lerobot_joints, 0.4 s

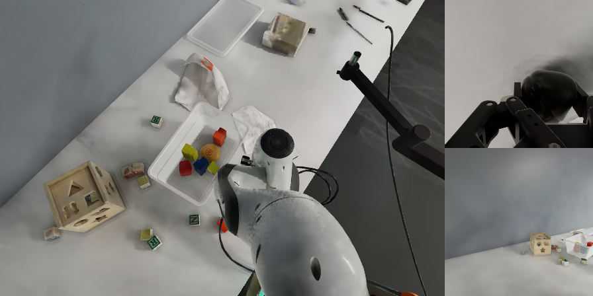R joints -24 11 -37 -143 11 160 11, 218 -454 24, 2 -14 -99, 99 15 -1, 55. Camera 228 -170 845, 16 -34 -93, -91 -42 0
{"j1.pos": -24.2, "j2.pos": 11.1, "j3.pos": -37.2, "j4.pos": -143.4, "j5.pos": 10.8, "j6.pos": 160.4, "j7.pos": 11.5, "grip.pos": 63}

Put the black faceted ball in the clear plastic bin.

{"j1.pos": -21.0, "j2.pos": 3.8, "j3.pos": -41.6, "j4.pos": -143.5, "j5.pos": 0.3, "j6.pos": 154.5, "j7.pos": 18.7, "grip.pos": 17}
